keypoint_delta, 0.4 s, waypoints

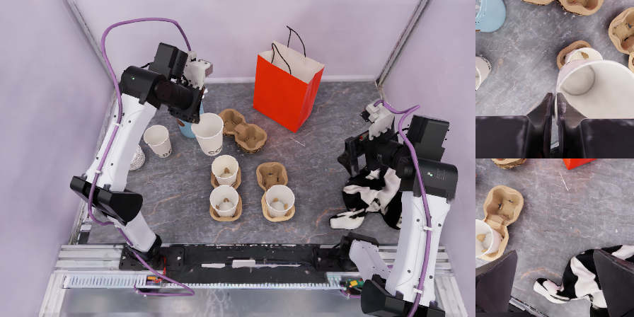R 282 650 387, -40 56 72, 87 -1 49, 85. L -136 645 498, 34 83 44, 85 -8 -52, 5. Camera 953, -3 87 49, 100 3 0

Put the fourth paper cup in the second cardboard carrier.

R500500500496500498504500502 L631581508521501465537501470
